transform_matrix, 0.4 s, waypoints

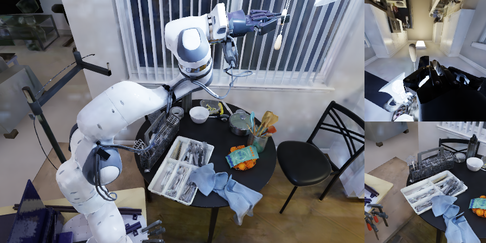R 185 -628 1134, -16 -98 15, 99 -16 -1, 16. Camera -482 -216 1399, 72 -12 -68, -17 -99 0
matrix: -0.033 0.987 -0.159 0.185 -0.150 -0.162 -0.975 -0.628 -0.988 -0.008 0.153 1.134; gripper: 0.016

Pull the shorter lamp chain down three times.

matrix: -0.019 0.989 -0.146 0.185 -0.138 -0.147 -0.979 -0.627 -0.990 0.001 0.139 1.103; gripper: 0.000
